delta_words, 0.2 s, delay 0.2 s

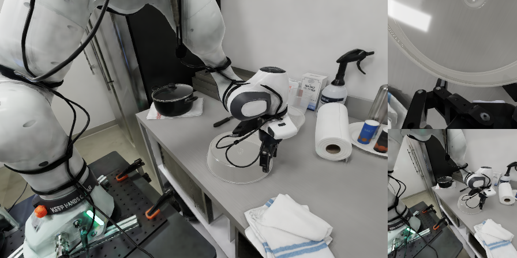R 212 515 502, 5 100 -5, 57 1 82, 84. Camera 540, -7 55 83, 99 12 0

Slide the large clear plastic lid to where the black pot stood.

R left 103 up 6 away 61 cw 6
